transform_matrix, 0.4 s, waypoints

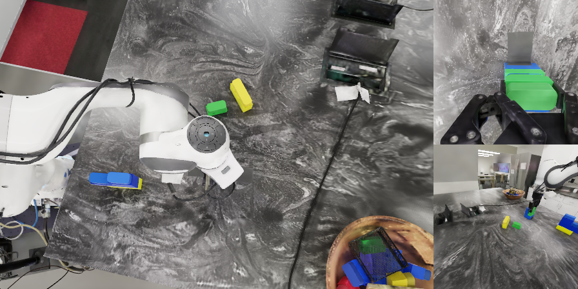R 507 -84 84, 0 0 -100, 28 96 0, 63. Camera 496 -231 961, 4 22 -97, 98 -20 0
matrix: -0.961 0.277 0.000 0.507 0.277 0.961 0.003 -0.084 0.001 0.002 -1.000 0.084; gripper: 0.063

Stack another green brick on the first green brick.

matrix: -0.961 0.275 -0.001 0.506 0.275 0.961 0.003 -0.084 0.001 0.003 -1.000 0.067; gripper: 0.044
